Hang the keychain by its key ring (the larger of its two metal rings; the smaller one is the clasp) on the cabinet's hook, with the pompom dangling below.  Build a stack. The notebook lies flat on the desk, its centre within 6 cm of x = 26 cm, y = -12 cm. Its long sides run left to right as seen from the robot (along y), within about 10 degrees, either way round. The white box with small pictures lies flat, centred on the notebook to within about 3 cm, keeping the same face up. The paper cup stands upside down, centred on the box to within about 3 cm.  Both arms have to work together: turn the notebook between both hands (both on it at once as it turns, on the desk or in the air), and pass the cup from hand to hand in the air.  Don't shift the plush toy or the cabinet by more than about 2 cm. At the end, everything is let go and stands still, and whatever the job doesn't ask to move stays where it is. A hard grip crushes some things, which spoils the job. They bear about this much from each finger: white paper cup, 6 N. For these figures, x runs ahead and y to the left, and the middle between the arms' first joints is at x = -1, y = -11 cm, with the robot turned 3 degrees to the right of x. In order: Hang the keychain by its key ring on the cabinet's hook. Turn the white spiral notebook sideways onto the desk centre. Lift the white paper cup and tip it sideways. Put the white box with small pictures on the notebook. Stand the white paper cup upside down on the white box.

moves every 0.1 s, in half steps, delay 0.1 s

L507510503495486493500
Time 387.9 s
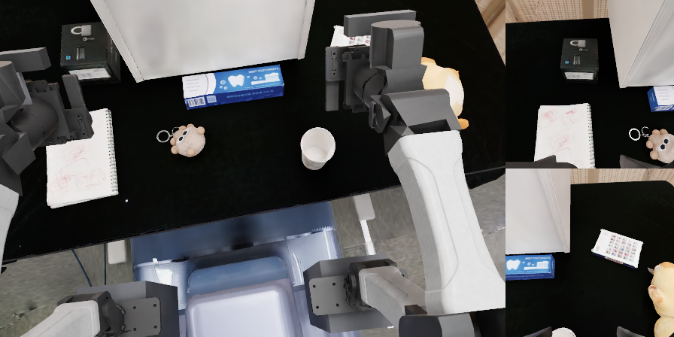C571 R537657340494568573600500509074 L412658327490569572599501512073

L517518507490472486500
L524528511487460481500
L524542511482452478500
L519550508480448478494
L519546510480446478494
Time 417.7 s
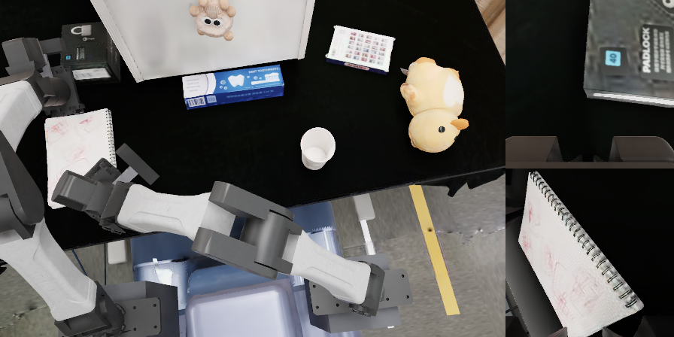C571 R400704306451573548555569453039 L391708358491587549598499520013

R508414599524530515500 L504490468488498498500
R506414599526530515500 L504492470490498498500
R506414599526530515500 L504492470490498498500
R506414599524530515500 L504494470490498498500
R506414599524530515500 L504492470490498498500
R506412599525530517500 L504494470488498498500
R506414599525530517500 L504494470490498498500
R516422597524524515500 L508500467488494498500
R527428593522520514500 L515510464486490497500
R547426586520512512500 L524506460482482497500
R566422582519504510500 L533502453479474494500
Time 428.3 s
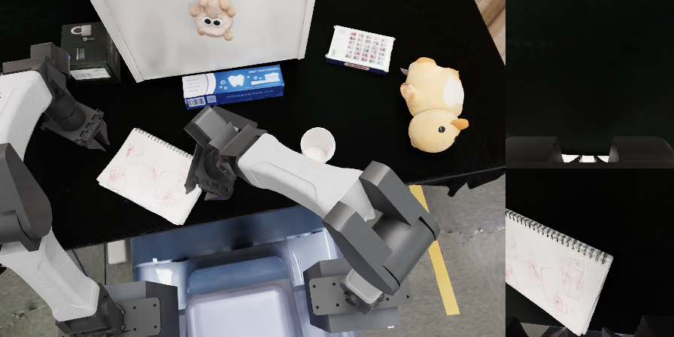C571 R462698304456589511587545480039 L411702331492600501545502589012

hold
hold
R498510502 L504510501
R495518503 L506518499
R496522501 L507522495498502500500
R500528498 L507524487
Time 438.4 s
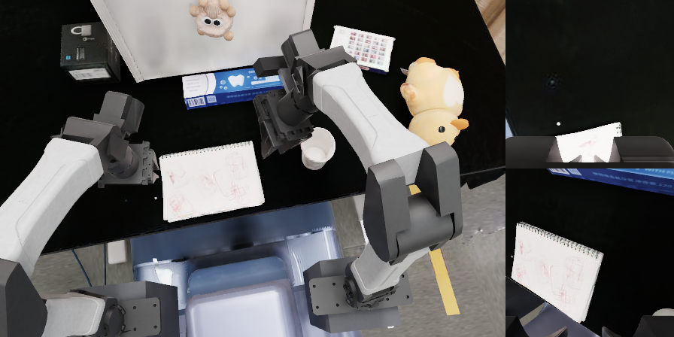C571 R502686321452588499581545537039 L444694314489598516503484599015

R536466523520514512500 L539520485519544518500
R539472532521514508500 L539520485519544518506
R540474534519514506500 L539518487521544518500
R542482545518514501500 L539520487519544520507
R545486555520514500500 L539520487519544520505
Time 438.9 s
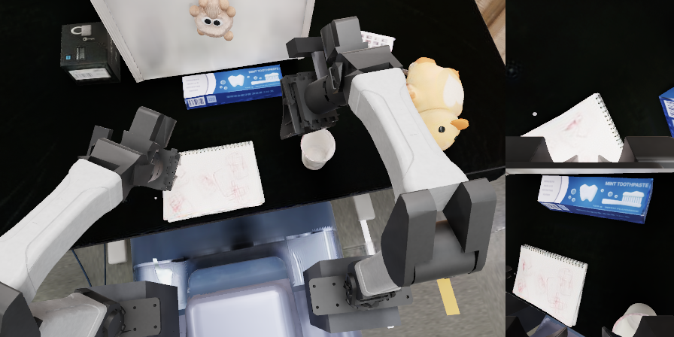C571 R511678328449584518583544534039 L454694315489592538531467589023

R547486566523516496505 L539520487521544520506
R547482572523516494505 L537520487521544520500
R549482576524516492505 L536522484520544522507
R550488581522518490500 L535522486520544522505
R552500581519518487500 L536524484520544524506
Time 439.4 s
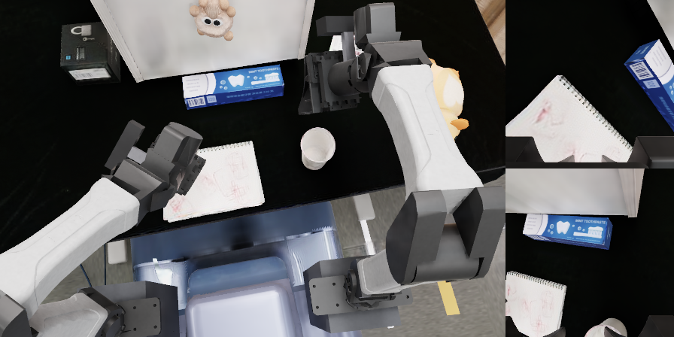C571 R521674341453580536587538530044 L465694317496582557556455569032

R552510579513518486500 L536522484520544524500
R554516579511520486506 L536524484522544524506
R554518581511520486506 L536526484522544524505
R553518583511522486505 L534528484520544526507
R553518583510522488500 L534530482520544526500
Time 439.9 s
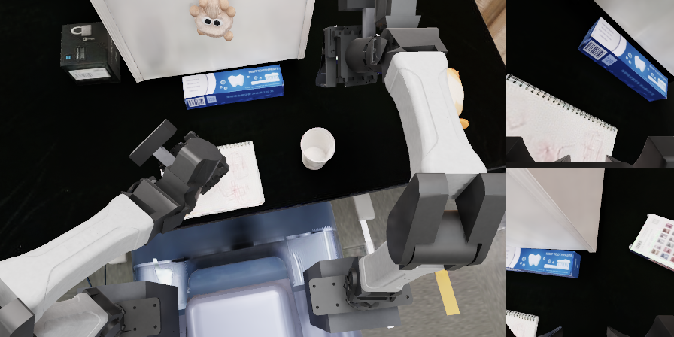C571 R531673356464578552593527524051 L475693319507569572575448542040

R552522581508522487523 L534536484519546528506
R552524581508524489522 L534544480517546530500
R550528583508524489510 L532552480516546532506
R550530583508526489500 L535554476516546532500
R550534581506526489500 L539554475516548532507
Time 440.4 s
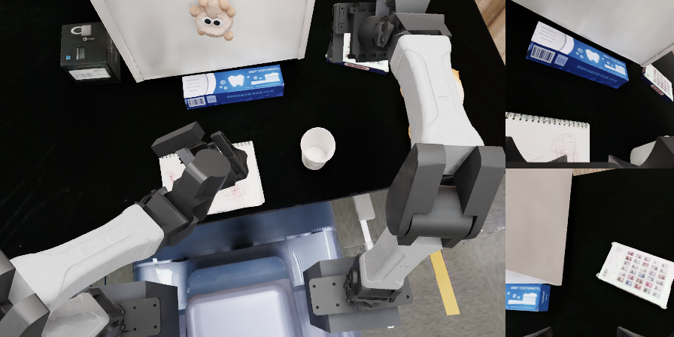C571 R540674372476574563597518516074 L485690321522553582585449510048

R548536580504526491500 L542554473516550532505
R548540582504526491500 L544554474516552532523
R548542582504526491500 L544554474516552532520
R546548582504526491500 L544554472516552532510
R544552581501526492500 L546554470516552532500
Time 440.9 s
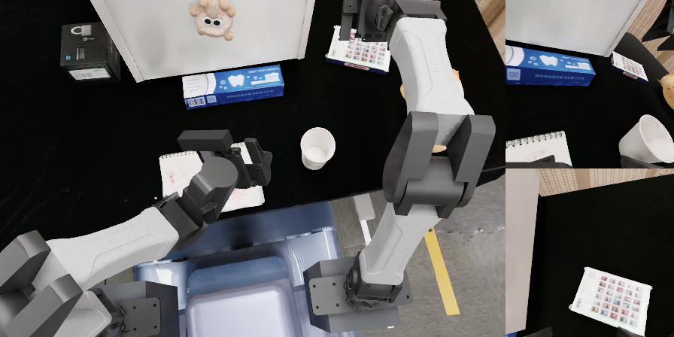C571 R549677387490571570599510504074 L495690323538540584589459479075

R542556579501526492500 L548554470519552530500
R540560579501526494500 L550552471519554530500
R539562576499526494500 L550550473519554528500
R539564576499526494500 L554544474521554526500
R537566574499526494500 L559536477524554525500
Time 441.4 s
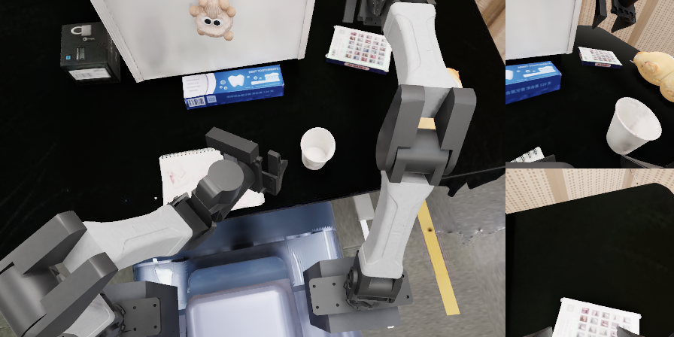C571 R556684403503568573600505492074 L503693323555532577583476450075

R536572570497526495500 L563528479526554523500
R532574565495526495500 L564520484525552519500
R530570559497524495500 L560516483523548517500
R524564547497522495500 L552518481520542514500
R513564527496516497500 L538518483512532510500
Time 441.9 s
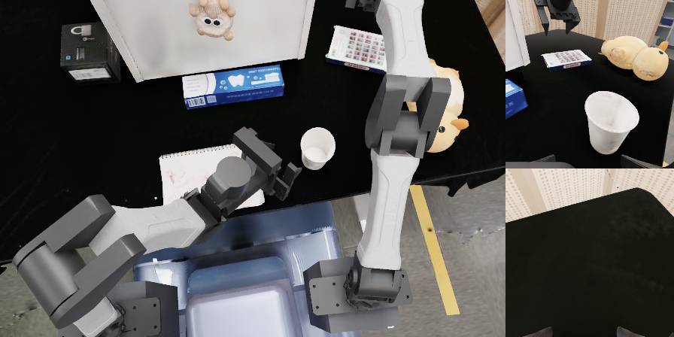C571 R562691417515567572598500479074 L512695322571528565569494428075

R506562513498510500500 L526520482507522507500
R499564506498506502500 L519518483503516505500
R496566499493504503500 L515518486501512504500
R496570491489504504500 L513520486499510504500
R495566493491504502500 L512518488500508502500
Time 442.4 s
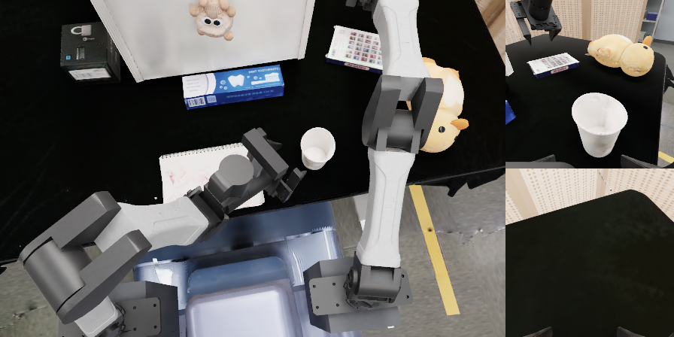C571 R564694420519565573597499476074 L515695322575527560563499422075

R495572493491504502500 L510516490498506502500
R496574491489504502500 L508510491
R495568493491504502500 L507504493
R495562495493504503500 L505500497
R496564491491504502500
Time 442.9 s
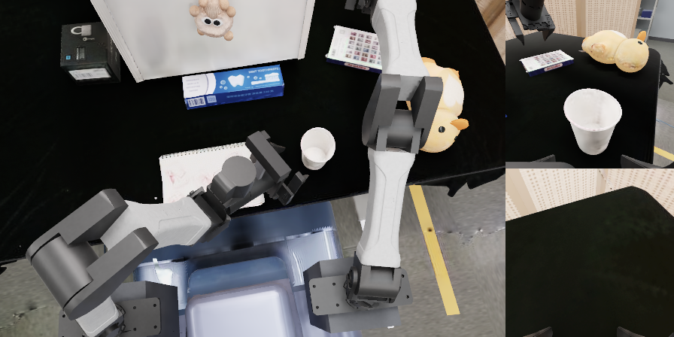C571 R564697421519565573597499476074 L516697320577528557560499420075

R496558491491504502500
R495550493491504502500
R495548493493504503500
R495548495493504503500
R495548493493504503500
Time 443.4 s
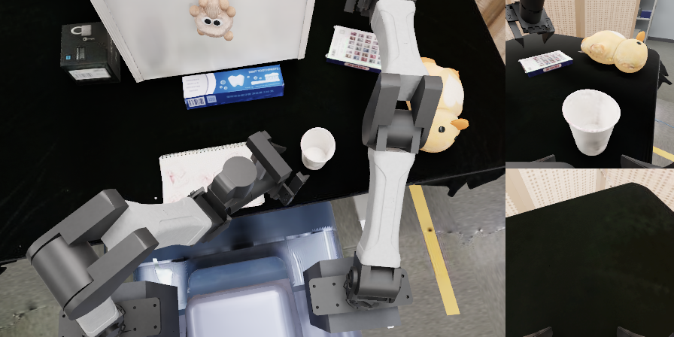C571 R564699420519566573597499475074 L517697320577528557560499420075

R495540493494502501500
R495530495
R494516499
R496502501
R498496502
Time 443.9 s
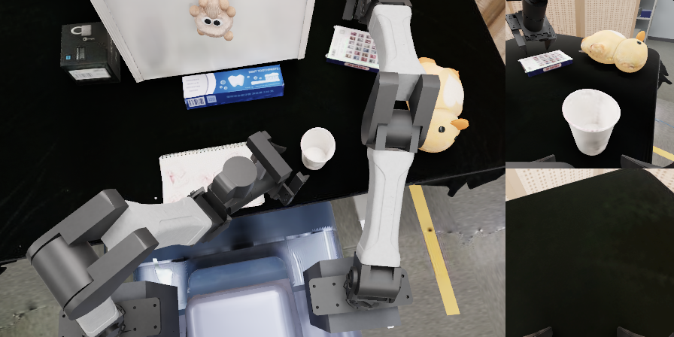C571 R564705419520568570596499473074 L516697320577528557560499420075

R498494502
R498496500
R500496500
R500494500
R500492502
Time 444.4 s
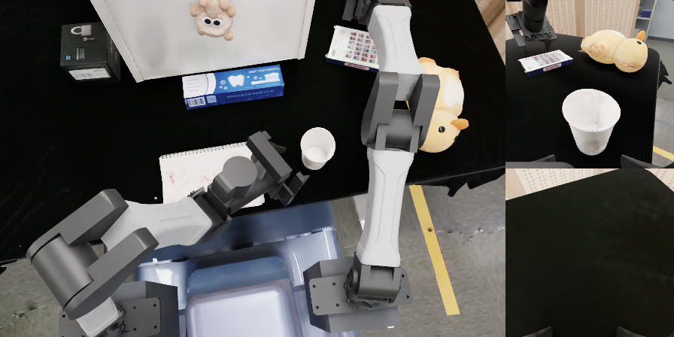C571 R564706419520568570596499473074 L516697320577529557560499420075

R500492502
R500492502
R500492502
R500492502
R502494502
R502492502
R500492502
R500494502
R500494502
R500494502 L511504504
R500494502 L523506506
R502494502 L534512515
R502494502 L537518519
R500494502 L534520525
R500494502 L528518524
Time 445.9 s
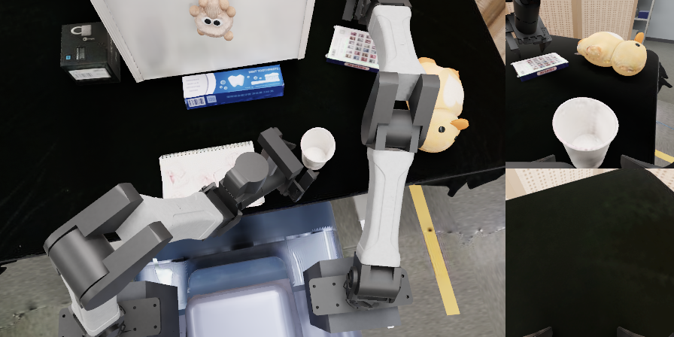C571 R564706419520568570596499473074 L523698323578528556559499419075

R500494502 L523514521
R500494502 L514510513
R500494502 L510510510
R500494502 L510512510
R500496500 L512514510
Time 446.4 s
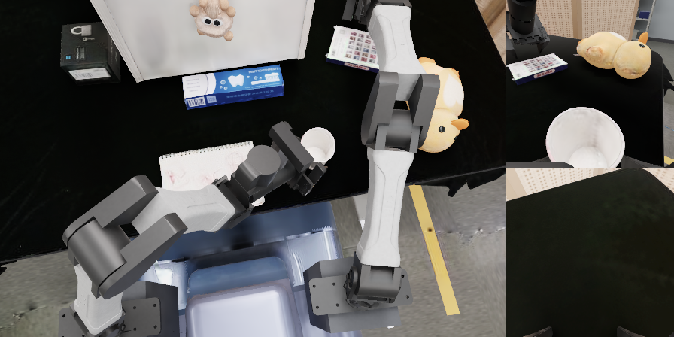C571 R564705419520568570596499473074 L527699326578528556559499419075

L512514510
L512514510
L510512510
L505512507
L501510504
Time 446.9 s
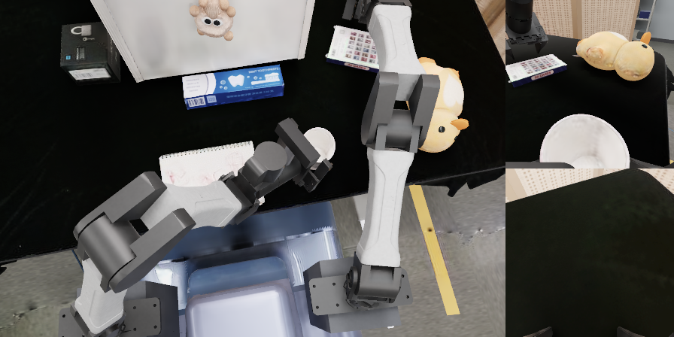C571 R564705419520568571596499473074 L530700328578528556559499419075

L500510502
L500510502
L498510502
L498510502
L498508500
L500506500
hold
